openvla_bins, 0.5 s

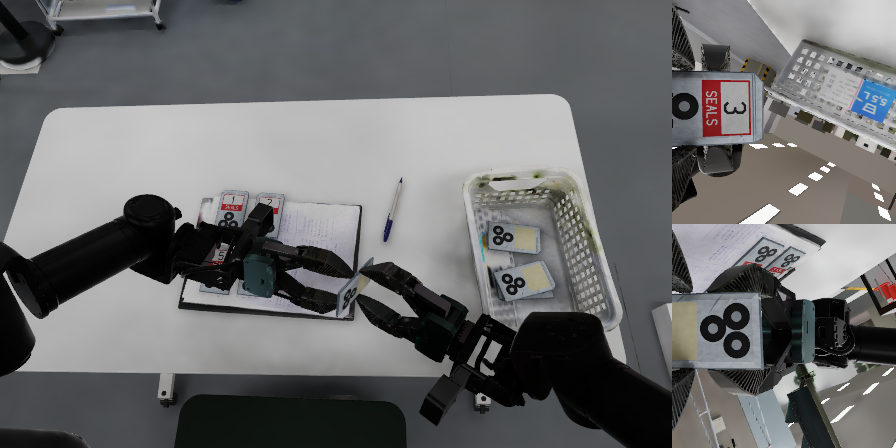R 38 92 740, -82 -43 39, 8 -75 -66, 58. L 21 102 727, 96 24 -15, 8 -75 -66, 57. Camera 858, -7 -41 -91

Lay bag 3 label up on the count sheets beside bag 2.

127 129 128 127 127 127 196 128 128 128 128 128 127 114
